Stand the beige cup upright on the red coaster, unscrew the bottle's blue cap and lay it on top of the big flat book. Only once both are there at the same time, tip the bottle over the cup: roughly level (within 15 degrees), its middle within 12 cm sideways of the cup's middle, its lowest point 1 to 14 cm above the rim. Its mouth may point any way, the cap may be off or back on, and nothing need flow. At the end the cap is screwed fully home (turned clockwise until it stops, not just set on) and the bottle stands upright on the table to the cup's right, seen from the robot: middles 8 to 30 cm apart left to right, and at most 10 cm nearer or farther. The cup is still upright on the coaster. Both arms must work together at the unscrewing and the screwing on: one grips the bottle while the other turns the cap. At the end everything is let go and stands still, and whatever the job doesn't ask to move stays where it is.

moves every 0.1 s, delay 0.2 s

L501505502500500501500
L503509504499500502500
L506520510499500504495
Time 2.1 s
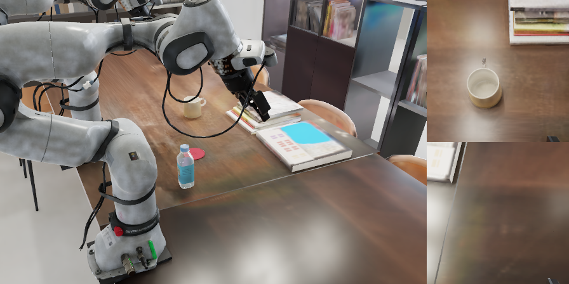C532 R533615471543587524549500413089e392573414 L445611629544586525548501412090e320572542

L510530516498501506495
L513538522498501508492
L514543526497501510500
L515545528498502511494
L515545529498502511500
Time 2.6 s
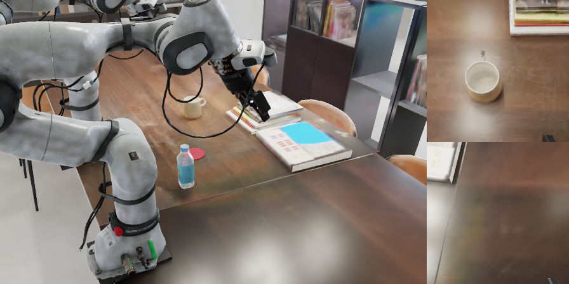C532 R533615471543587524549500413089e392573414 L447619631540589522547501412083e325567544

L515543529498502511495
L516541530498502511500
L516539531498502511494
L517539531498502511500
L517539531498502511494
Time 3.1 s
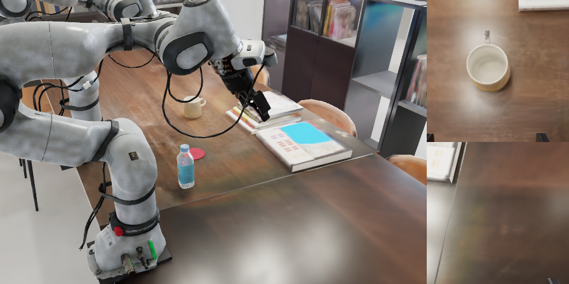C532 R533615471543587524549500413089e392573414 L451637638529594518546502411077e339554554

L518540531498503511500
L518540530498503511495
L519541530498503511500
L519541530498503510494
L520541530499503510500
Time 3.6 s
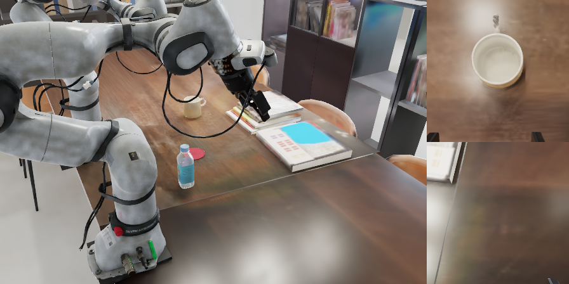C532 R533615471543587524549500413089e392573414 L455653646517598513545504411069e358546567

L519540530499503510494
L518537528499503509500
L515529524499503508500
L514523522499502507500
L512518520500502505500
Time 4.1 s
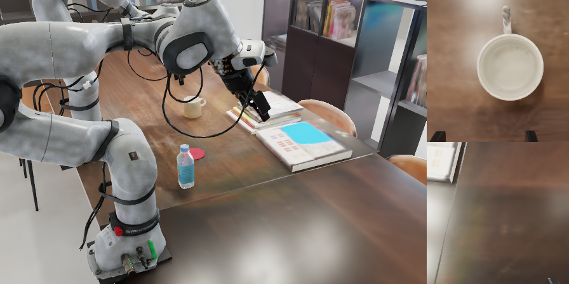C532 R533615471543587524549500413089e392573414 L460668654506599509543506410062e377544579

L511514517500502504500
L509511514500502504500
L508509512500502503500
L506506511500502503500
L506506510500502503500
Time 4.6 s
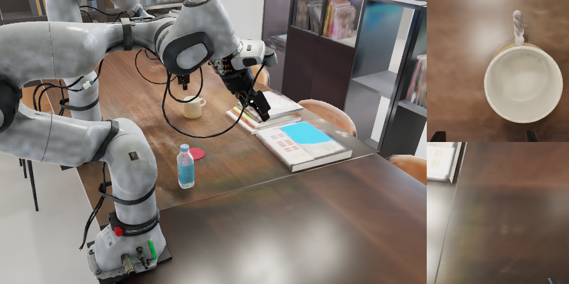C532 R533615471543587524549500413089e392573414 L463676658500600508542507409062e388546586

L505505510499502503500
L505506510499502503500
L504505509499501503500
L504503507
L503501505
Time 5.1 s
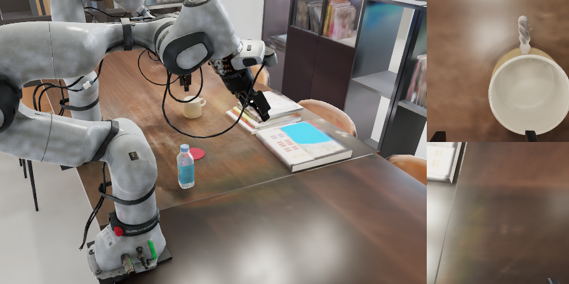C532 R533615471543587524549500413089e392573414 L465678661498600507541507409062e391547588

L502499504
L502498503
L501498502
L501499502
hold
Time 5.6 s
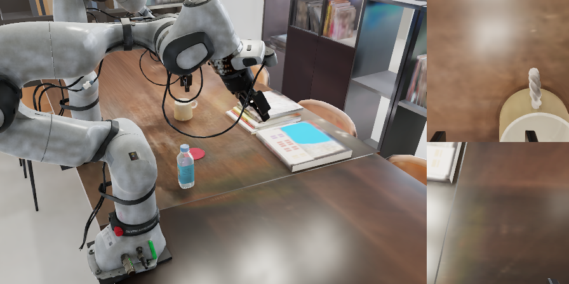C532 R533615471543587524549500413089e392573414 L465679662497600507541508409062e393548589

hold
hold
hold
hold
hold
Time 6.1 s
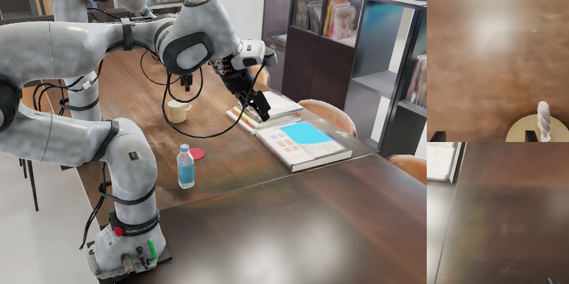C532 R533615471543587524549500413089e392573414 L465679662496600507540508409062e394548589

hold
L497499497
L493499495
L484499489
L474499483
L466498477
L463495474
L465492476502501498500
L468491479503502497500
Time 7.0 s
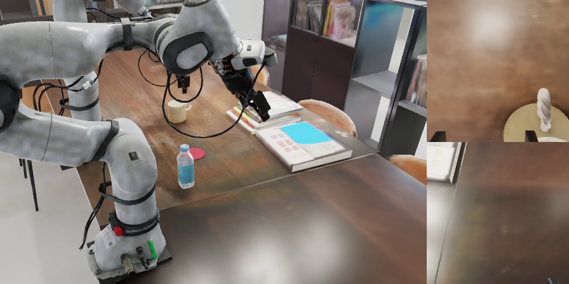C532 R533615471543587524549500413089e392573414 L460681659494600504541506409062e391548588

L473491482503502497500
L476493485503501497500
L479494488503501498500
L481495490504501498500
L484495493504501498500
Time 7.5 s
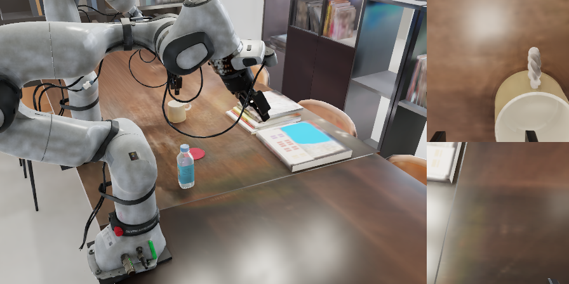C532 R533615471543587524549500413089e392573414 L453680654495600504541505409062e385546584

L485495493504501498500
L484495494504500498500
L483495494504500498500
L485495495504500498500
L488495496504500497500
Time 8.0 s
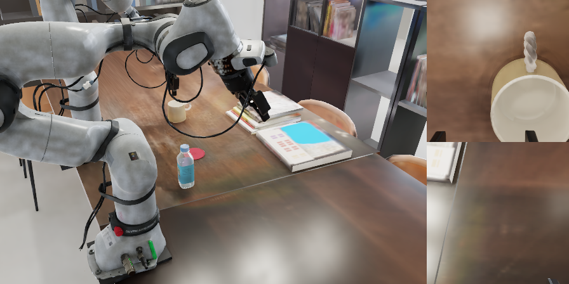C532 R533615471543587524549500413089e392573414 L450680651494600504540505408062e382545583

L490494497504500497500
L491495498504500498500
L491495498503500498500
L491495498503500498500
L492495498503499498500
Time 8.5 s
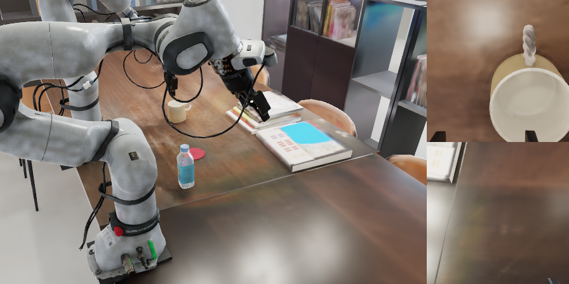C532 R533615471543587524549500413089e392573414 L449680651495600504539506408062e380545582

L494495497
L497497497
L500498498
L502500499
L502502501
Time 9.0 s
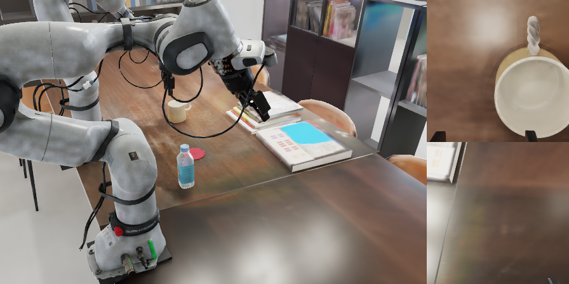C532 R533615471543587524549500413089e392573414 L446678650497600507540507409062e376544580

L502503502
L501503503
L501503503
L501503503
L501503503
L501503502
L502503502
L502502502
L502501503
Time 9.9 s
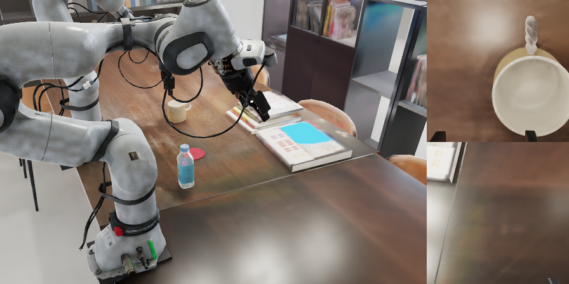C532 R533615471543587524549500413089e392573414 L446678650497600507540507409062e376544579

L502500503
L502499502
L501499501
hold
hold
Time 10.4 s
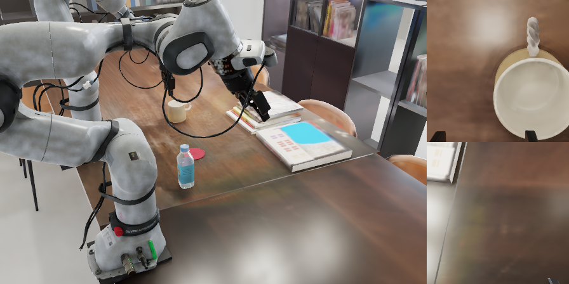C532 R533615471543587524549500413089e392573414 L447679651497600507540508409062e377544580

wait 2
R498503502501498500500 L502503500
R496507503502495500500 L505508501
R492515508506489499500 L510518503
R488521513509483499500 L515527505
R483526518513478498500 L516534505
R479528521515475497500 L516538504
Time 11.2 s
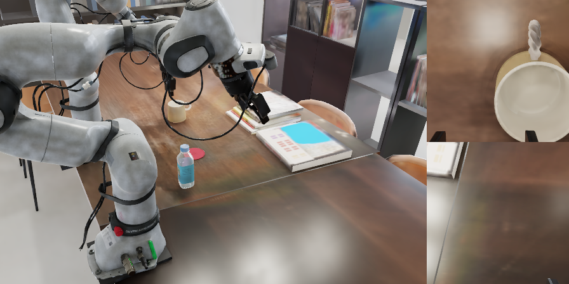C532 R532618471540588526553501415089e393573412 L447681651497600507540508409062e379545581

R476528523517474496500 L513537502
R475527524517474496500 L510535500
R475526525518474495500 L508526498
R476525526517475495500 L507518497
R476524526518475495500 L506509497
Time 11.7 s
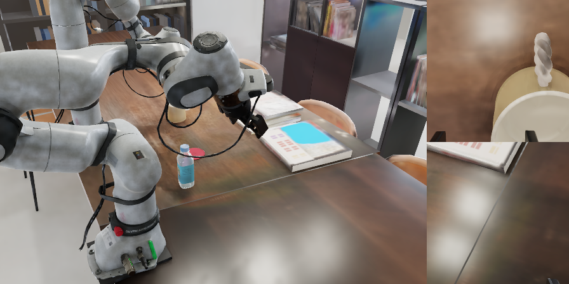C532 R526631476529583548575512435089e395578400 L450693653495600508538509408062e390547588

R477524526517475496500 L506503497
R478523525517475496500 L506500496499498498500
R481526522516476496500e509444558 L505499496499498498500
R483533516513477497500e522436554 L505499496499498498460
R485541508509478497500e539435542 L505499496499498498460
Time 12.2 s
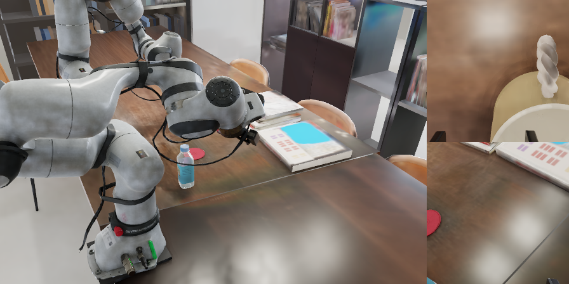C532 R516640487508566575593521471089e401579393 L450697654495600508538509408062e394549590

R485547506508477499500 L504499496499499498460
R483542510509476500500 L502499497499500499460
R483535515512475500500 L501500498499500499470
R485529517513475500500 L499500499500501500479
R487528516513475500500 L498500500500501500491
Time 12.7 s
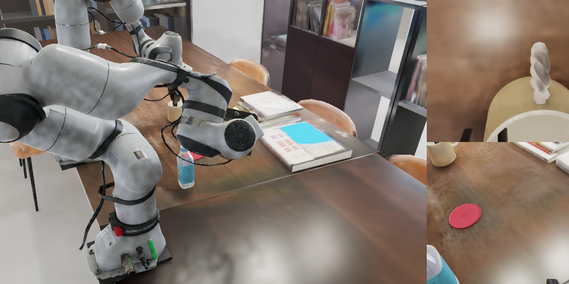C532 R509654490490558581598519498089e413563402 L452697653497600507541508409016e394549590

R488530514512475500500 L498500500500501500495
R489532513511475499500 L499493497500504500495
R489534512511475499500 L500486494500506500495
R490535511510475498500e604470606 L504475485500510500495
R490537510509475498500e592485714 L507464476500514500495
